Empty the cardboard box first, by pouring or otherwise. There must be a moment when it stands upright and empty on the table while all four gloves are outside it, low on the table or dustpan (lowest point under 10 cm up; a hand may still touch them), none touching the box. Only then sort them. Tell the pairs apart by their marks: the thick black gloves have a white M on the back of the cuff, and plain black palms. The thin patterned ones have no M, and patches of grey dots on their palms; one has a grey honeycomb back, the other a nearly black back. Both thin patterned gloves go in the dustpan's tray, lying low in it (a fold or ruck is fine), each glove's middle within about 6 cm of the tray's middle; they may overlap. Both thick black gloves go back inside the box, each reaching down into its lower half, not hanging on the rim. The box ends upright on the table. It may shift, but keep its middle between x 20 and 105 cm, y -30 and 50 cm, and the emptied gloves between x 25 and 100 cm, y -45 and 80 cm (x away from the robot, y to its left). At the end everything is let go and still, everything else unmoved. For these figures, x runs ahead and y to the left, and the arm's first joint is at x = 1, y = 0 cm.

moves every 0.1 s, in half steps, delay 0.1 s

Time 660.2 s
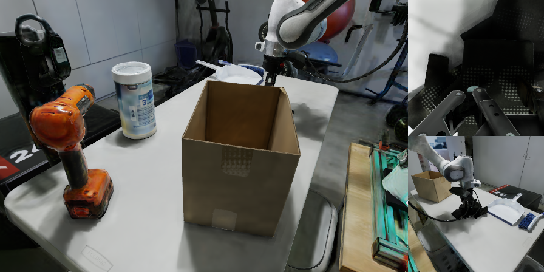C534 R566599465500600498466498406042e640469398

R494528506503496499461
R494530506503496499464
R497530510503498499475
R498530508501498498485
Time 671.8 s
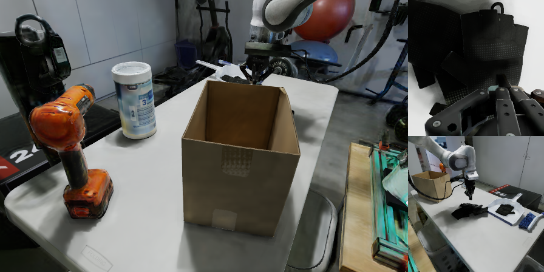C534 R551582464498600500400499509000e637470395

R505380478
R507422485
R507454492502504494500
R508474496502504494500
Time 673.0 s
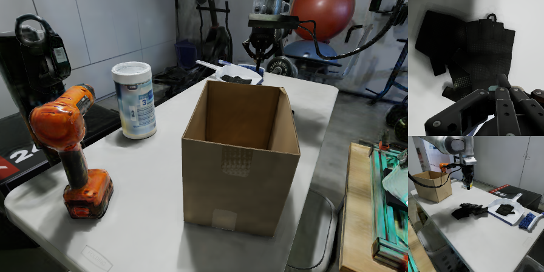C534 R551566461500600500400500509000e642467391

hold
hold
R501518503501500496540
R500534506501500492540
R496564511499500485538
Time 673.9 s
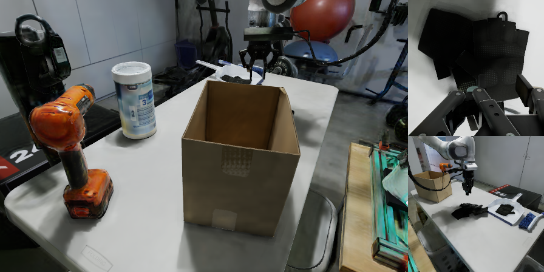C534 R552579462511599499401511508042e634471396

R481612532499500477500
R485602527498500480500
R488594524499500485500
R494580519499500489500
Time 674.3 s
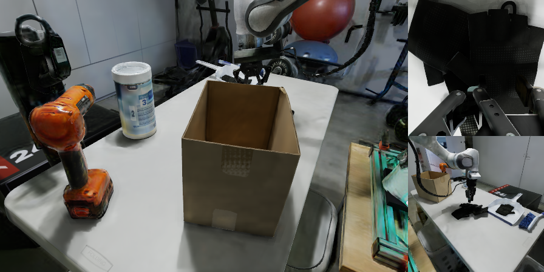C534 R551595465521598498403521508041e624477401

R499572516500500494500
R498558514
R498550514
R493536515
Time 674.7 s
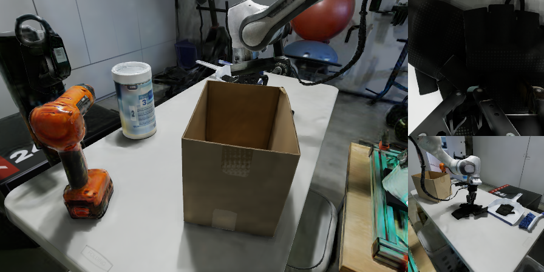C534 R553602465526597497404526508041e619480403

R493530515
R494528513503500503461
R494528513503500503461
R496528513503500503464
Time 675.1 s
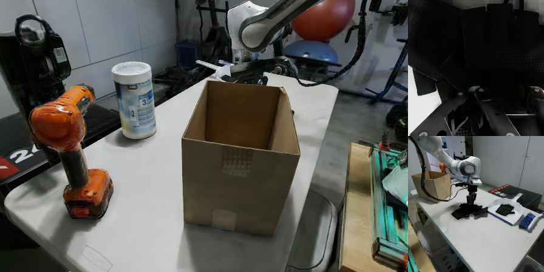C534 R552602465525597497404525508027e619480404

R499530510501500503475
R501526509500500500486
R502524507500500500489
R499510508500500500490
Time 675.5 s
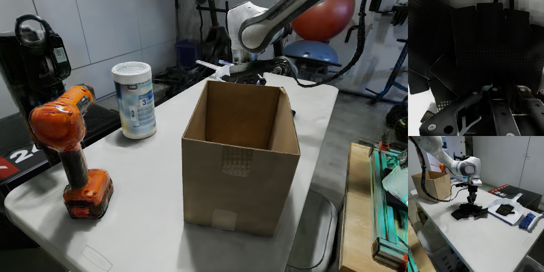C534 R551603466524597498403524508013e619480404

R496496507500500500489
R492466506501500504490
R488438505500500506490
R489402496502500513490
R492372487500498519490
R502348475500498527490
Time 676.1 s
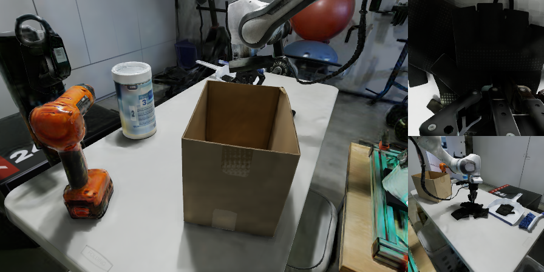C534 R549595468520598500402520509013e623478402

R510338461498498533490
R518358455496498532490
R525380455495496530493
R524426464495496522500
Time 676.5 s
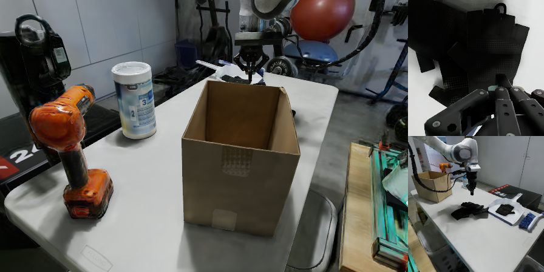C534 R548575465506600502401506510002e633471396

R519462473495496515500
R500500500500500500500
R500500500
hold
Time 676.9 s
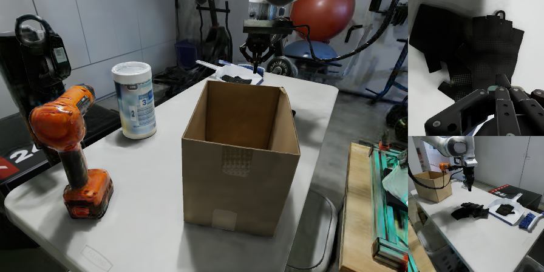C534 R550571463504600502401504510000e639469393

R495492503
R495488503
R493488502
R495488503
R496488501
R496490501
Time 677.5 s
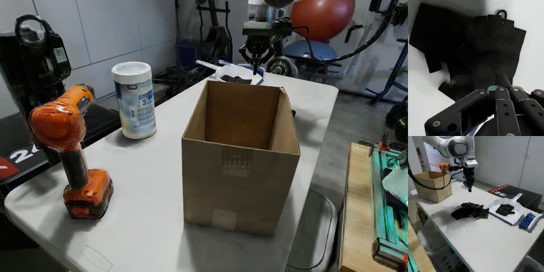C534 R550571464504600502401504510000e638469394

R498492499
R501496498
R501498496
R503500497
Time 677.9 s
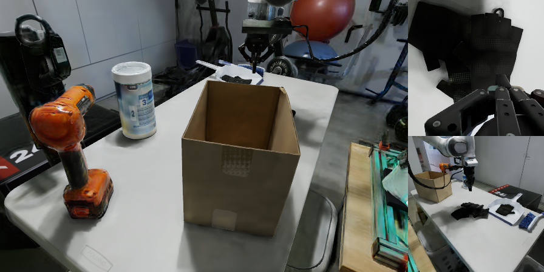C534 R549570464504600503401503510000e638469394

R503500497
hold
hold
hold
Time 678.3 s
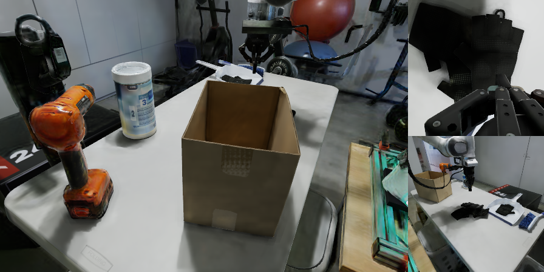C534 R549570464504600502401504510000e638469394

hold
R499516504499502502540
R498534506499504504540
R496566513498506506538
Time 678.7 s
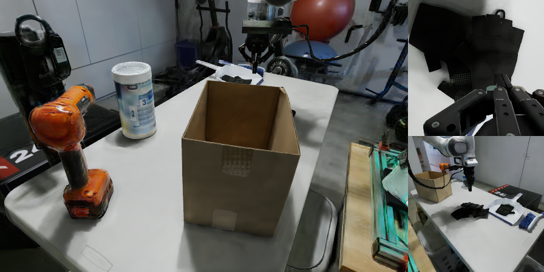C534 R549571464505600502401504511013e637469394

R494594519498508508528
R491614522499510510519
R490624524496512511509
R491618522496510511500
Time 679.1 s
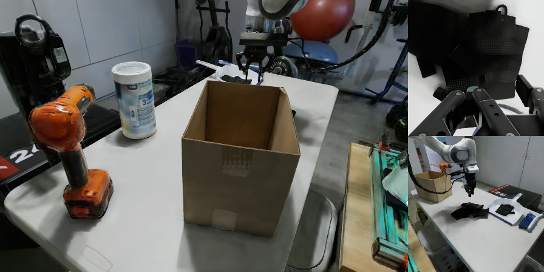C534 R549584466504600502401503514042e633471397

R491610520498510512500
R493596517499506510500
R494588511499504508500
R496570507499502508500
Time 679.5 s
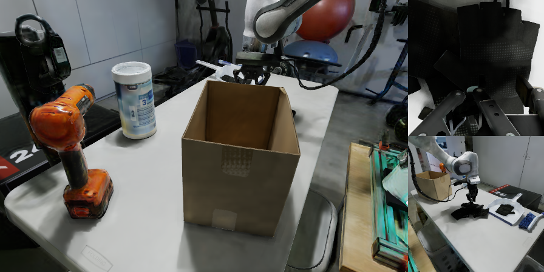C534 R548599468502600501402502518042e627475401

R496556505499502508500
R496538505499500508500
R499528504499500508500
R499528502499500508488
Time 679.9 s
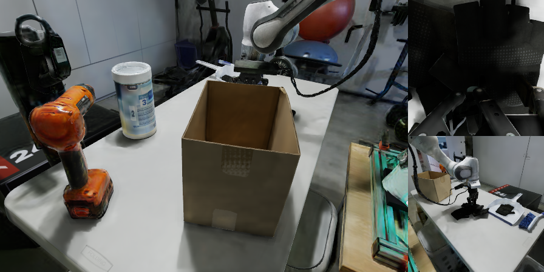C534 R548603468502600501402502518042e625477402

R499528502500500506488
R499530502500500506481
R502530501500500506490
R502532501498500506474
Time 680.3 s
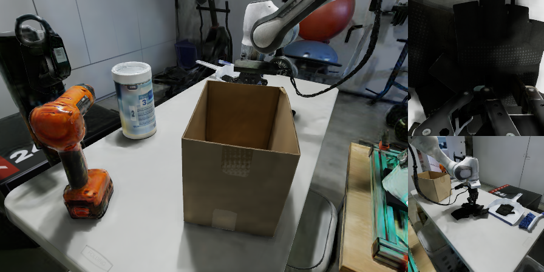C534 R547603469501600501402501519019e625477402

R504532499498500506483
R504532499498500506482
R504530499499498504487
R504530499499498504487
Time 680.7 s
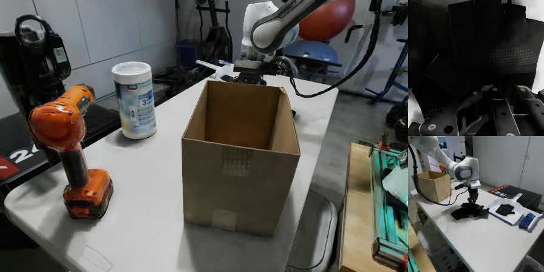C534 R547603469501600501402500519013e625477402

R504530499499498504487
R504528499
R504528499
R504528499
R504528499
R504528499
R504528499
R504518499
R503506499
R500484500
R498460499
R499434497
R498414493
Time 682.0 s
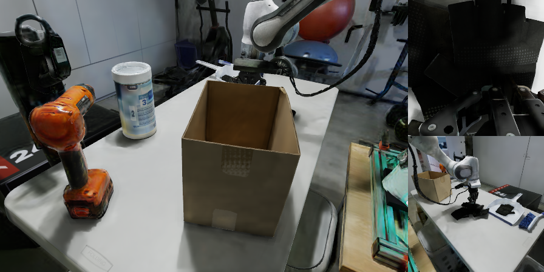C534 R546600469500600501402500519013e626476401

R499392489
R499382483
R500374479
R502370475
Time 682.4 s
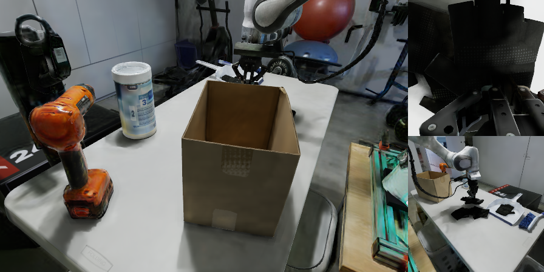C534 R545584468499600500402499518013e631472398

R503388476
R504406480
R506444487
R506474494
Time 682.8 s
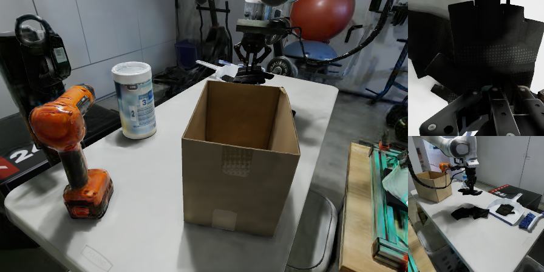C534 R545568465499600501402499518013e636470395

R505494497
R504502499
hold
hold
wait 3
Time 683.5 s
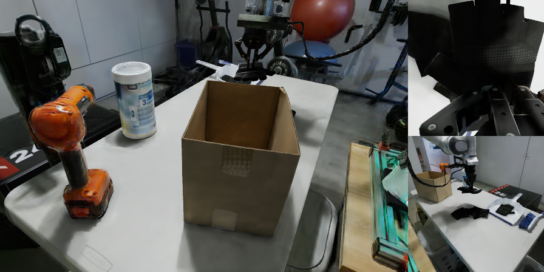C534 R545567464499600501402499518013e638469394

R497478478
R492456460499502502490
R483420421
R477390394499504502490
